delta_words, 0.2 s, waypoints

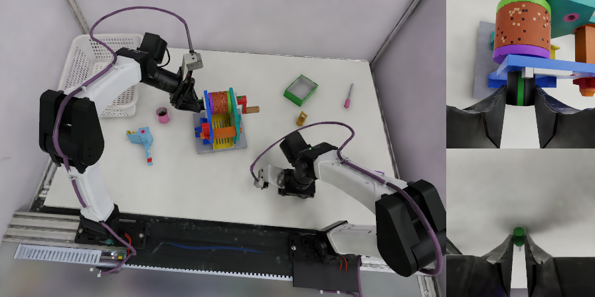R 256 812 267, -1 100 0, 12 0 99, 13. L -68 676 503, 85 53 -1, 18 -29 -94, 32. Camera 829, 1 89 46, 100 -1 0

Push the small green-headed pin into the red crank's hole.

R up 14 away 1 tipaway 0 close 13 L right 3 up 3 near 1 tipaway 1 tipright 1 close 32
